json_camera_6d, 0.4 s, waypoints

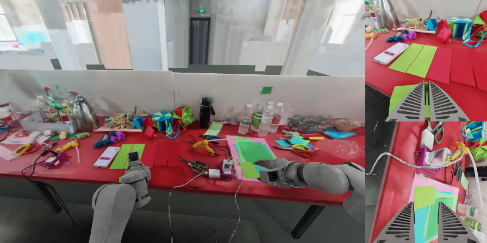R 354 230 685, -10 27 96, -11 -96 26, 58. L -218 235 722, -26 16 95, 94 -16 29, 7. Base. Camera 612, -1 -87 -50
{"right": {"position": [0.354, 0.230, 0.685], "rotation": [-0.989, 0.074, -0.126, -0.105, -0.960, 0.261], "gripper": 0.058}, "left": {"position": [-0.218, 0.235, 0.722], "rotation": [-0.204, -0.973, 0.111, 0.943, -0.165, 0.291], "gripper": 0.007}, "base": [0.000, 0.000, 0.000]}

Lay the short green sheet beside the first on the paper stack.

{"right": {"position": [0.354, 0.230, 0.685], "rotation": [-0.989, 0.075, -0.127, -0.106, -0.960, 0.260], "gripper": 0.060}, "left": {"position": [-0.220, 0.150, 0.673], "rotation": [-0.078, -0.995, -0.059, 0.985, -0.086, 0.151], "gripper": 0.000}, "base": [0.000, 0.000, 0.000]}
